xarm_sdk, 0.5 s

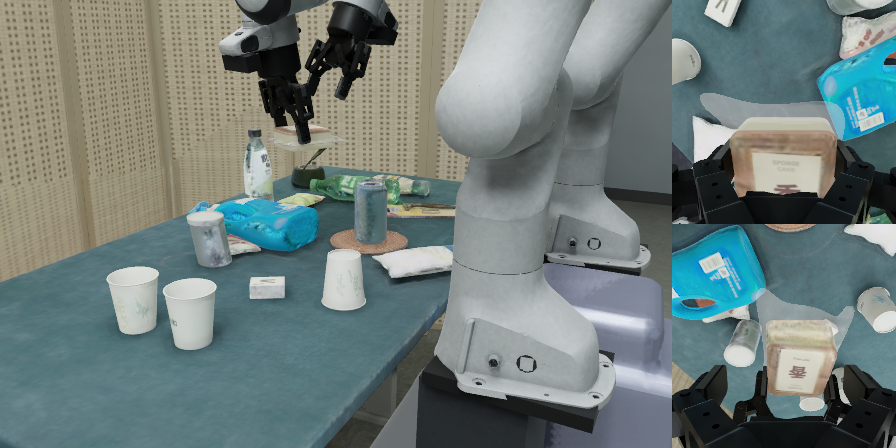R 408 -10 310, 16 41 -90, -93 36 0, 85. L 425 71 246, -9 -19 -98, 90 -44 0, 67. Camera -196 990 428, 48 -83 -30, -86 -50 0
right.set_servo_cartesian([408.4, -10.4, 310.4, -179.9, 26.2, -111.3])
right.set_gripper_position(848)
left.set_servo_cartesian([424.8, 71.4, 245.7, 179.7, 12.3, 63.6])
left.set_gripper_position(670)

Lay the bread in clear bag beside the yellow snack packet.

right.set_servo_cartesian([404.1, -4.0, 306.5, -180.2, 25.8, -113.8])
right.set_gripper_position(849)
left.set_servo_cartesian([435.2, 58.2, 253.2, 180.2, 12.0, 66.3])
left.set_gripper_position(673)
